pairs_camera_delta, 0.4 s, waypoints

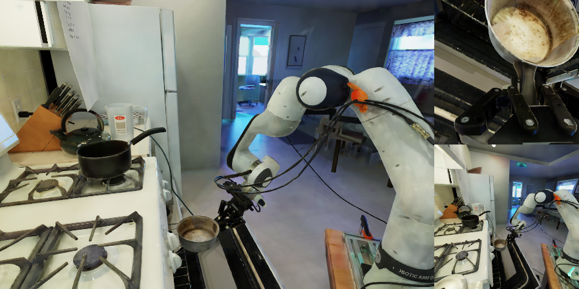R 15 337 997, -61 79 6, -60 -52 61, 24. Camera 441, 3 -94 -34

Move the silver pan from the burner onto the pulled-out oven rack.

position x=-101 y=+53 z=-3 rotation rx=+1.5 ry=+0.4 rz=-1.1 grip=-24
